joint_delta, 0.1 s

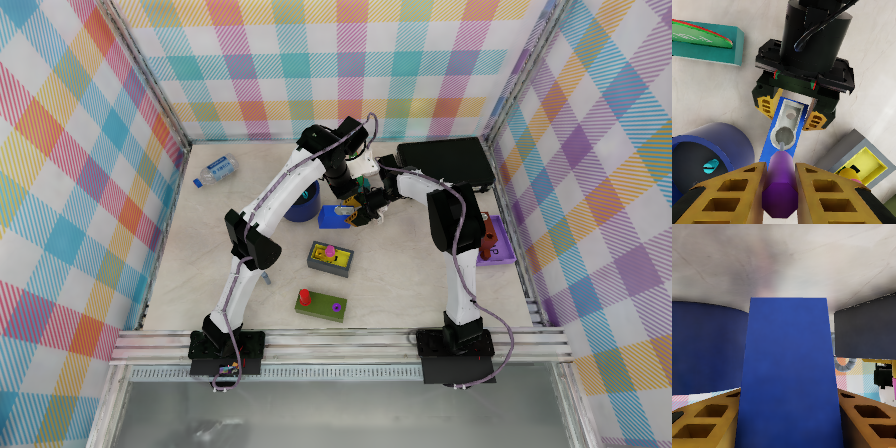R joints 19 125 88 -38 -57 107, 374 -25 82, -15 84 -53, -99 -17 1, 40. L joints -43 131 148 -88 -1 23, 363 -20 228, 23 -21 -95, -89 -43 -13, 15. Camera -172 1 967, 50 1 -87, -1 -100 -1

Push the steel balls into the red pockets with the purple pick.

R500500500500500500460 L451428435500495445485
